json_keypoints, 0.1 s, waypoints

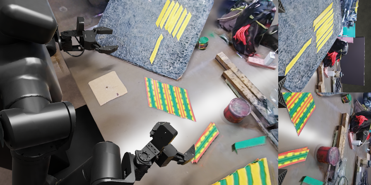R 377 -335 162, 79 23 -57, 28 -96 0, 108. L 370 233 146, 95 -16 -27, -17 -99 -1, 108. Camera 135 -485 885, 22 46 -86, 89 -45 -1
{"right": {"points": [282.6, -362.9, 229.6, 359.4, -273.9, 161.3, 395.6, -396.5, 161.9]}, "left": {"points": [256.0, 251.6, 178.1, 359.4, 169.7, 145.7, 380.8, 295.7, 146.9]}}

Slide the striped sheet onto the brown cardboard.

{"right": {"points": [287.3, -359.6, 227.4, 366.0, -289.0, 155.7, 393.5, -372.5, 157.5]}, "left": {"points": [254.2, 257.0, 180.1, 357.7, 175.0, 147.7, 379.0, 301.0, 148.9]}}
